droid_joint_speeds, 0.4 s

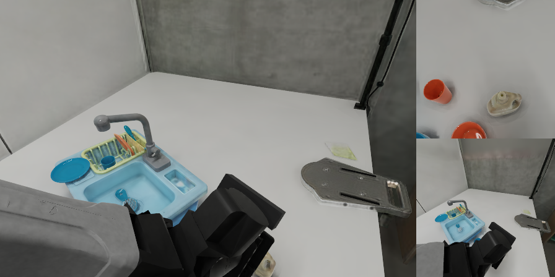R joints -41 126 78 2 -22 -10, 422 -297 131, 73 -14 -67, -32 -94 -15, 48. Camera 192 -371 565, 74 35 -58, 40 -92 -4

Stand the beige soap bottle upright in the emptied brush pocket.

[-0.04, 0.17, 0.15, 0.05, -0.01, -0.24, 0.30]
